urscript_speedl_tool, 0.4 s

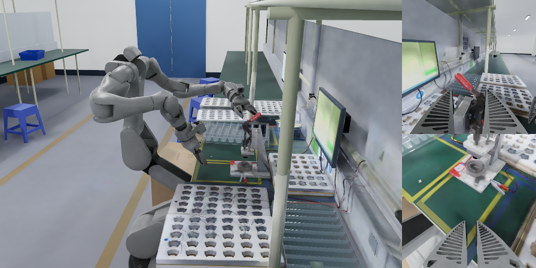R 12 724 1573, 41 87 27, 54 0 -84, 20. L 246 529 1729, 24 17 -96, -97 0 -24, 69. Camera 818, 0 34 94, 100 0 0

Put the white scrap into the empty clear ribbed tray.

speedl(in_tool([0.049, -0.082, 0.052, 0.08, -0.02, -0.10]), a=5) # right
rq_move(213) # right
speedl(in_tool([0.000, 0.000, 0.000, 0.00, 0.00, 0.00]), a=5) # left
rq_move(107) # left
